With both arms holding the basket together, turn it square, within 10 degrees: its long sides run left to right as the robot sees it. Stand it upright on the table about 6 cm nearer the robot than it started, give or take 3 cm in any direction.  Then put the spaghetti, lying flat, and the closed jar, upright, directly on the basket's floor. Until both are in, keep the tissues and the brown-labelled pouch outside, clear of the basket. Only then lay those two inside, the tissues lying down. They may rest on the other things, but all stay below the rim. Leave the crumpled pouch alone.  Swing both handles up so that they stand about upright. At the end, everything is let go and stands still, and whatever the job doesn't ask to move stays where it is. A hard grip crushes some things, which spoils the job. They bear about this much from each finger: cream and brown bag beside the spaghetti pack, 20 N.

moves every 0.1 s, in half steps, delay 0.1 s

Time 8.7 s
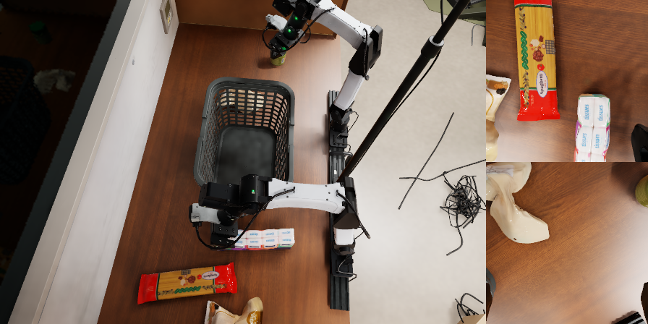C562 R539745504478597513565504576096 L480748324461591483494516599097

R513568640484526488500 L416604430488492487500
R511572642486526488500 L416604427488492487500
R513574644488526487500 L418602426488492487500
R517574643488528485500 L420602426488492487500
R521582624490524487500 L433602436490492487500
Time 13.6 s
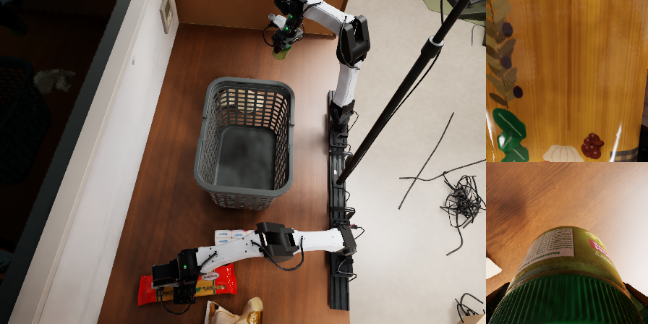C562 R543760523482597514574504567068 L454806298483598493490506599097

R471356377518460532500 L501504494510500501500
R471356377518462532500 L503502494
R470348379521462534500 L501502494
R467344375523462535500 L501502494
R470350369521464536500 L501500494
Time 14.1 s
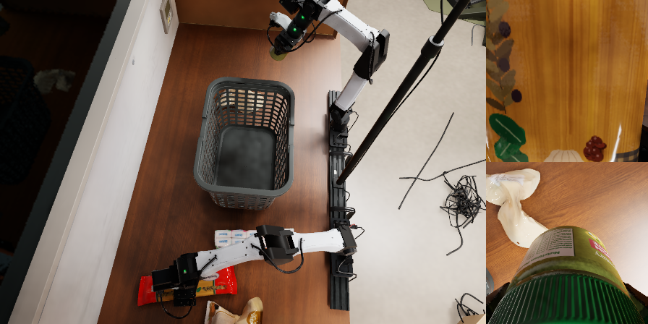C562 R538737499465592516554506584068 L454807298482598498491501600097

R475372360518466530500 L501500494
R479390358516468526500 L501500494
R482420353513470519500 L501500494
R482438353512474513500 L501500496
R485466357509476507500 L501498496
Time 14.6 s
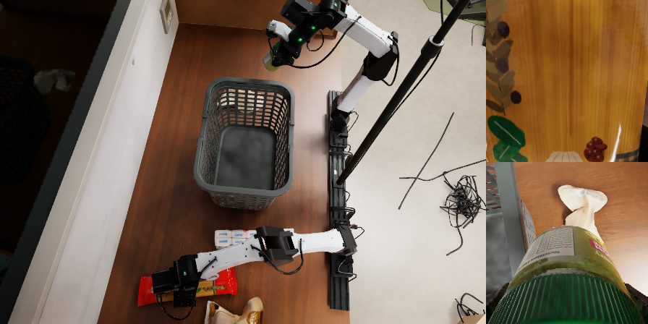C562 R530720467451587510525503597068 L454807298482598499491499600097

R478484364508480503500
R475508372507484495500
R475516374505486493500
R481510400504490497500
R485500419500492502500
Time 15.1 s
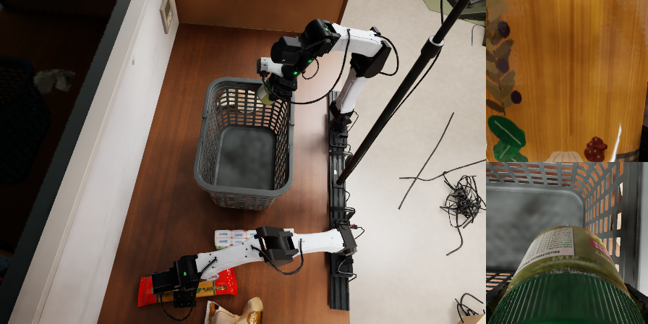C562 R525726436457590504503497600068 L454807298482598499490499600097

R493482461499498508500
R498470484497502510500
R500464500498502512500
R500466500500502512500
R502468500499500510500
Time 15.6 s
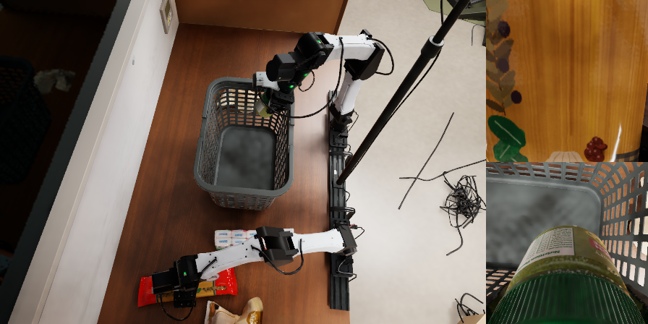C562 R523728428460591504501496600067 L454807298482598499490499600097

R502470500499500510500
R502476502499500508500
R504486501
R504488501
R504490501
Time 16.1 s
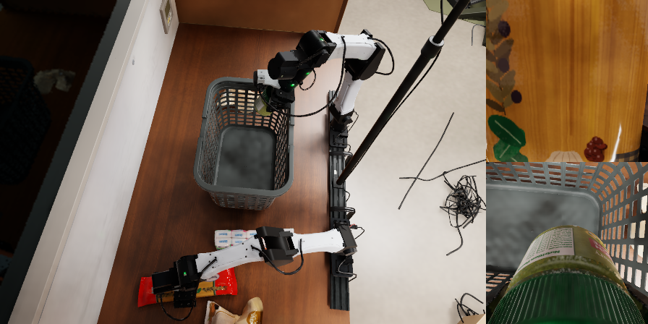C562 R523726428457590504501496600067 L455807298483598499490499600097

R504492501
R504494501
R504494501
R502496502
hold
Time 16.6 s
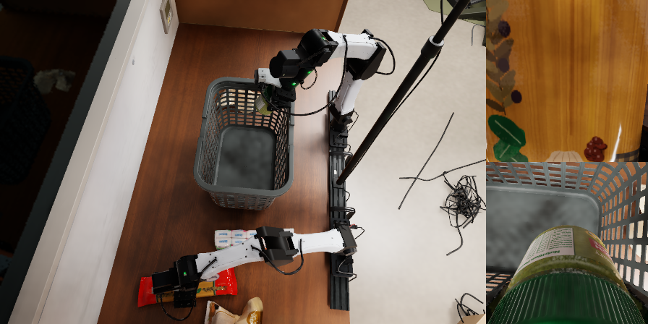C562 R523725428456590504501496600067 L455807298483598499490499600097

hold
hold
R494532499499500496500 L500500500500500500476
R488564500499500494500 L500500500500500500476
R482616502500498486500 L500500500500500500482
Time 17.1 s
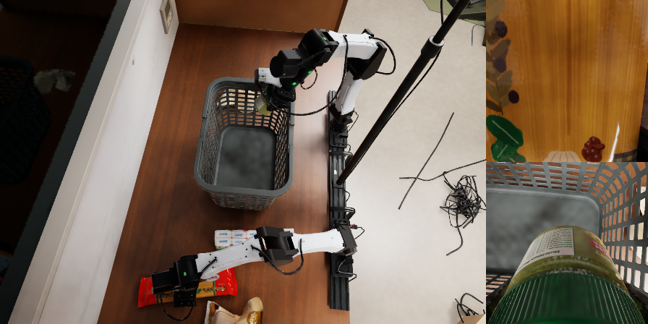C562 R523725428454589503501497600067 L455807297483598499490499600091

R482654504501498478500 L500502500500500500484
R483676506500498472500 L504472503498500502484
R486678504500496470500 L509444509498502502484
R494680503499494466500 L502404532495510511490
R498688500499494460500 L489362554493516521490
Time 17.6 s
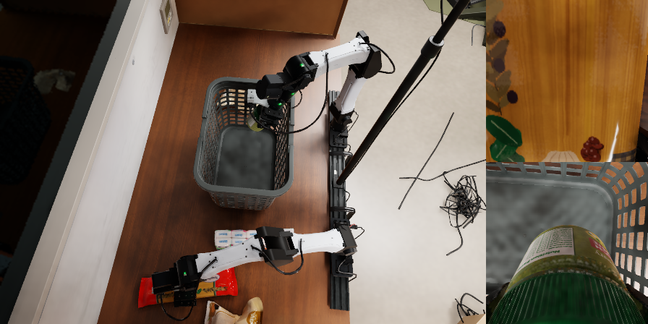C562 R517752428460592503503498600067 L456807297484599498490500600090

R526682501497494446500 L467324585491526536490
R550668497494494438500 L445292614490536550490
R556632495493494446500 L454274623489544556490
R554608495492496455500 L475272614489548556490
R542586496494496469500 L521280580489548550490
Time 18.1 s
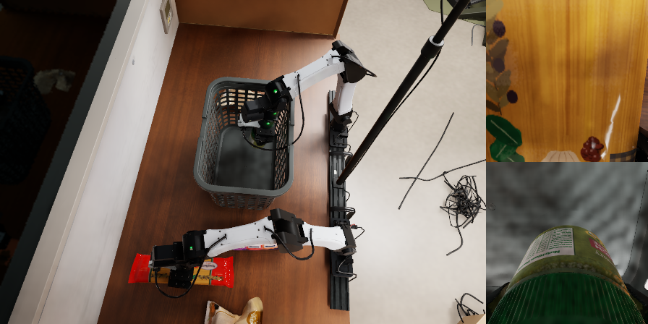C562 R519780427486599503501498600067 L452784309469595493506509599090

R532578500495496476500 L548286554488548548490
R525562503496498482500 L576296528490548544490
R525548505496498484500 L587302519490548544490
R525538505496498484500 L599310515491548542490
R523536505496498486500 L604318520491548542490
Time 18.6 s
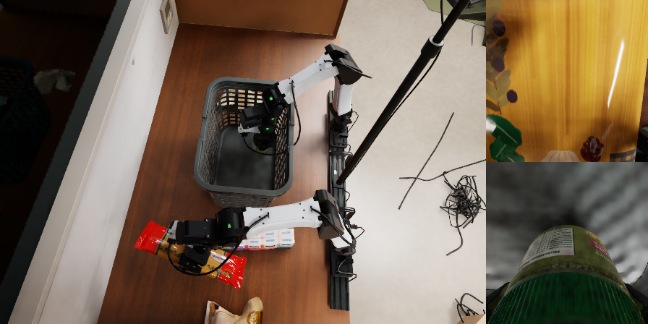C562 R521786427492600502501498600067 L464753313449586494527523593090

R523534505498498486500 L602324553493550537490
R523534505498498486500 L600332582495548535490
R519528504498498488500 L581344620498544533490
R512518502499498492500 L568354644502538530490
R506508499 L545368670506530527490
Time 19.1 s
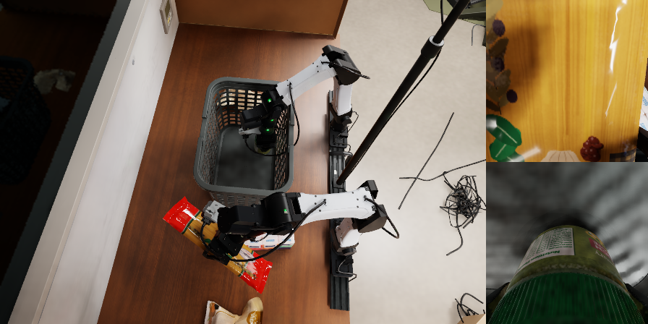C562 R524790427497600501500499600067 L484728318439579499543534584090

L532370667508520527490
L526386638509506525490
L518404607511498523490
L504438562512494517490
L500462532512494513490
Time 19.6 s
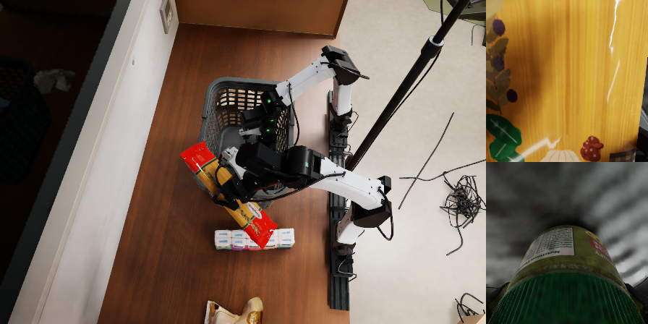C562 R524791427498600500500500600067 L490713346434575507552539576090

L500470518511496511490
L504466518510500511490
L505466520511502511490
L505464522511504511490
L505468522510504511490
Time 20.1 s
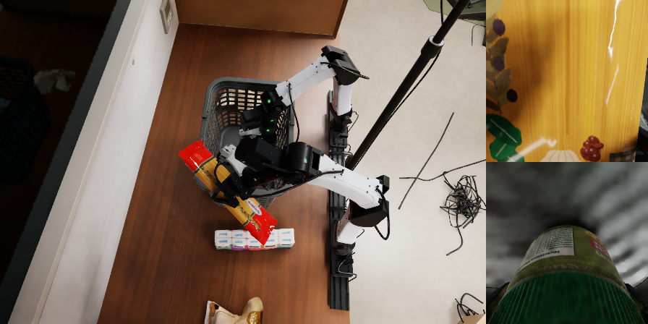C562 R524791427498600500500500600067 L489712346433574504548539579090

L505474520509504509490
L506482515507504507490
L507484507505504505490
L507486505
L508490503
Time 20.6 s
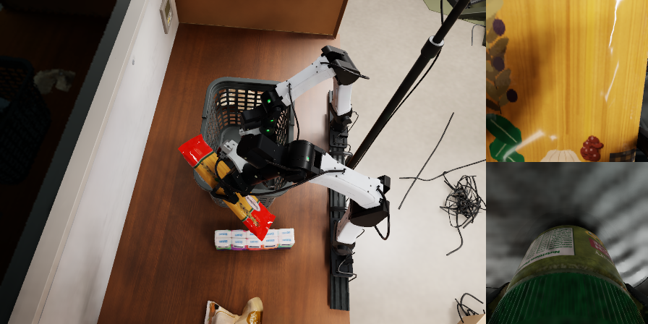C562 R524791427498600500500500600067 L489710348431572507548538579090

L506492501
L504494499
hold
L498506500
L498508500
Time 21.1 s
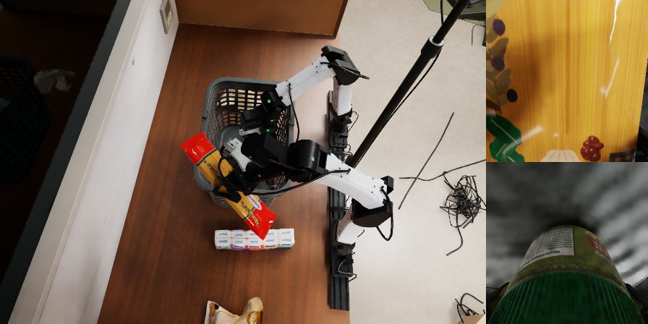C562 R524791427498600500500500600067 L490708349429570508547538580090

L498508500
L498508500
L498508500
L498508500
R500500502500500500517 L498508500
R500498500500500500517 L498506500
R500498500500500500510 L498506500
L498506498
R486478498498500502500 L498506498
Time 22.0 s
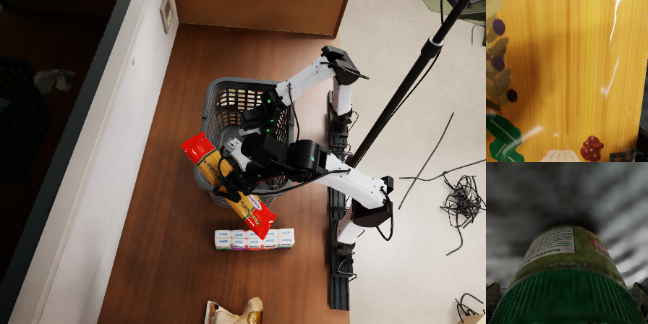C562 R524791427498600500500500600083 L490708349430570508547538580090

R473456496497500506500 L498506498
R469420494495500511500
R471398494496500513500
R467362492491500523500
R458330489487502538500
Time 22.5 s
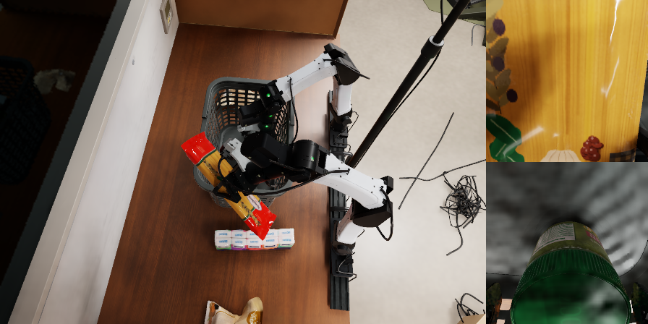C562 R522781427498600500500500600083 L490708349430571508548538579090

R456308488484502547500
R460304487484504547500
R466314499486504544500 L494502531492510499490
R469322508486504544500 L486504562484522500490
R476334546487508542500 L492512608472538504490
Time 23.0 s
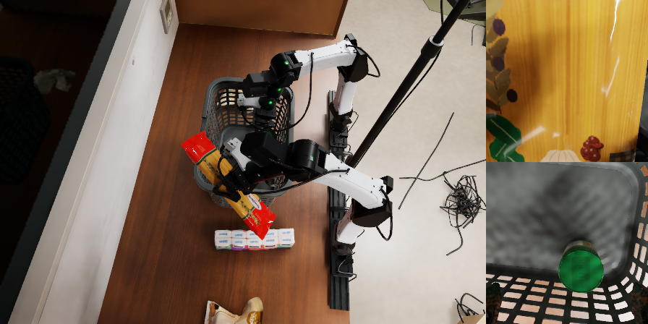C562 R515748425474596492499508600083 L489709351431571510550539577090

R478342580487510542500 L503514629465546507490
R488376621491508540500 L522518636461552511490
R499406641495504535500 L532526633457552512490
R508440652498500529500 L537538628455550512490
R512466650499496522500 L539548626451550511490
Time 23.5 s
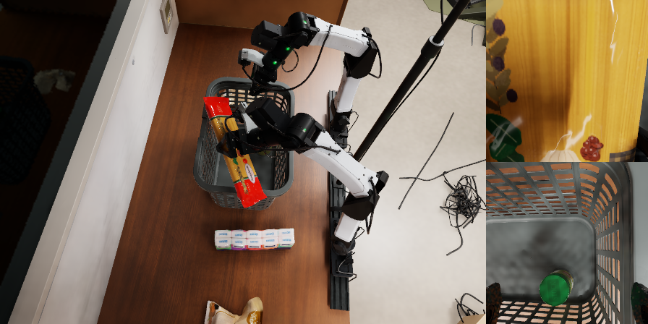C562 R510725448451587492509515598083 L494713382434572522572553545090

R517488643500494516500 L535546628451550511490
R516498637500492514500 L532540631449550511490
R512498607500488514500 L515560601460540501490
R505498584500486512500 L503578566473528494490
R497502539499486506500 L491598525484514484490
